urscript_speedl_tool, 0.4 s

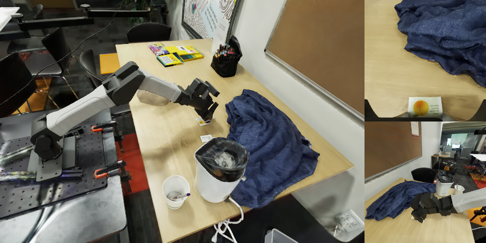R 178 627 668, 73 58 36, 44 -1 -90, 54. Camera 662, 5 72 70, 100 -7 0

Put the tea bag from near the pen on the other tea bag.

speedl(in_tool([-0.037, 0.002, -0.001, -0.01, -0.06, 0.00]), a=5)
rq_move(78)
